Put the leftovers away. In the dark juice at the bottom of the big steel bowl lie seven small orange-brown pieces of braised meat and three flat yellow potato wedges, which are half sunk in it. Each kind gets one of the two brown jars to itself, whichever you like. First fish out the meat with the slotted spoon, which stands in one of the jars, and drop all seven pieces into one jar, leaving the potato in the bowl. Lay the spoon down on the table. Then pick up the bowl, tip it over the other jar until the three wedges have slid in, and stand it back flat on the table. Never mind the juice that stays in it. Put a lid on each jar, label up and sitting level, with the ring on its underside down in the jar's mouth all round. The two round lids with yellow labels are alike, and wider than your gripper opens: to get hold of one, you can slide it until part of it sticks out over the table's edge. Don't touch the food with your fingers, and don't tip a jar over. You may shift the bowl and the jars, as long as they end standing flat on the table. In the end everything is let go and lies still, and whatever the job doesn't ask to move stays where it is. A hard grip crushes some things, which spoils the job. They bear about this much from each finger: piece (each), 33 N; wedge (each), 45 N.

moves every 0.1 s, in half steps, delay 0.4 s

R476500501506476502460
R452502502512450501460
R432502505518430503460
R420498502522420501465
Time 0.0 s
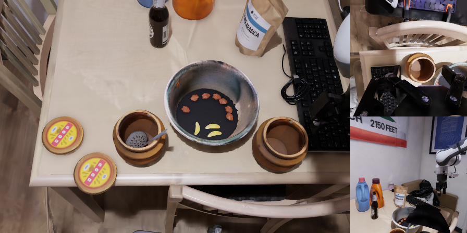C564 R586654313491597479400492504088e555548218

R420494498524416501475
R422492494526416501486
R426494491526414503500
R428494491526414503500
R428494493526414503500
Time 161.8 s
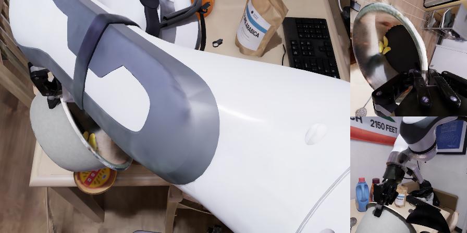C564 R456633318450585483420447472013e545548226

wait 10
R512502503500498510490
R530502505503494520490
R546500508503492528490
R562502507503492532490
R566498501499492532490
R564490495497494530490
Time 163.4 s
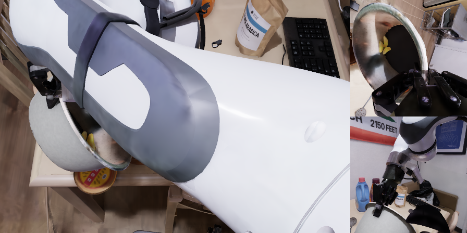C564 R455632318447583483422444472013e546548226

R558484491495494528490
R552482490495496526490
R546484490495496524490
R542486490495496522490
R540488490495496522490
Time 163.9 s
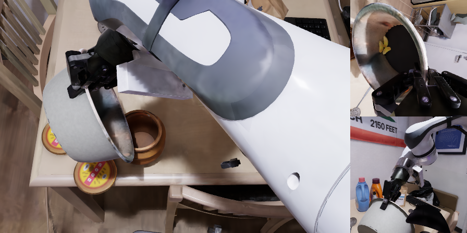C564 R464633323434572481433431471013e548548227

R540492492495496522490
R540494494495496522490
R540498496495496522490
R538498498493496522490
R538498498493496524490
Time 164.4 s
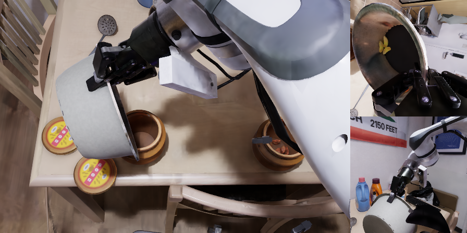C564 R472630325424561478444421474013e550548229

R536498500493496524490
R536496502495496524490
R536496504495496524490
R536494504495496524490
R536494506493496524490
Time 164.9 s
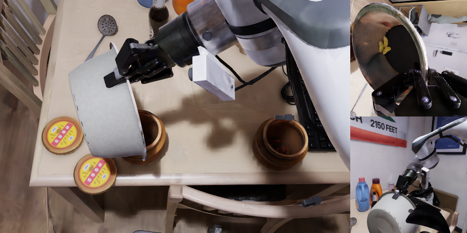C564 R479630326417551476454414478013e551548232

R534494508493498524490
R534496508493498524490
R534498508495496524490
R534498508495496526490
R535498510495496526490
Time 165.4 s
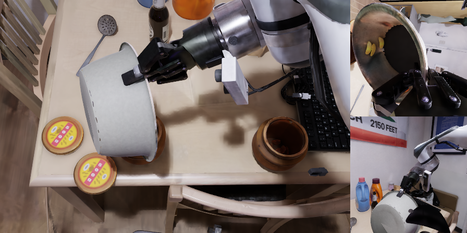C564 R486630328412539474465408482013e551549238

R535500510493496526490
R537500510493496526490
R536502508493498526490
R536502508495498526490
R524498505497498520490
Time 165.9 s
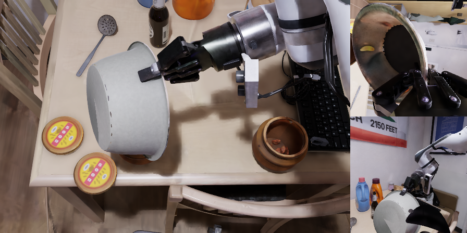C564 R493631330408527473477404485013e552552246

R514494501499496514490
R506488498500496510490
R500484494500496508490
R500482492500498508490
R500484492500498508490
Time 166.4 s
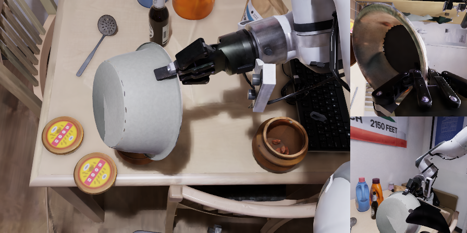C564 R498634332405516472486402489013e553554253

R502488492500498506490
R504492496
R502496498
hold
hold
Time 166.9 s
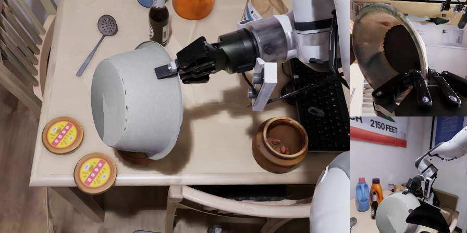C564 R498632332405514471489401489013e553555255

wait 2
R469486489505500484490
R443472479511500469490
R419462470516502453490
R406454456519502443490
R407458446519502439490
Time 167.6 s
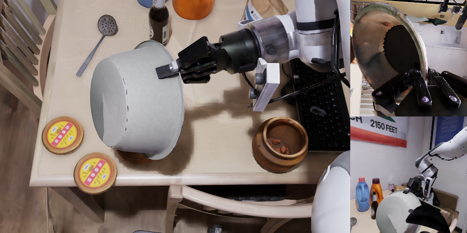C564 R498632332405513470490401489013e552554252

R415470444519506439490
R428492451519508441490
R438508461519508441490
R457522480517508443490
R472528495517508443490
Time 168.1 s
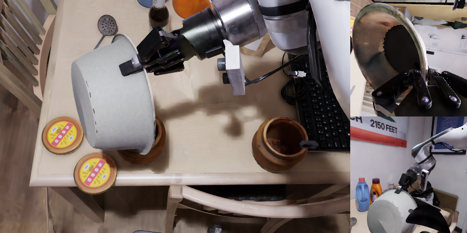C564 R480625328414542471464410478013e550550239

R495532518517510443490
R510530538515510441490
R520524553515510441490
R523522565515510443490
R523524573517510443490
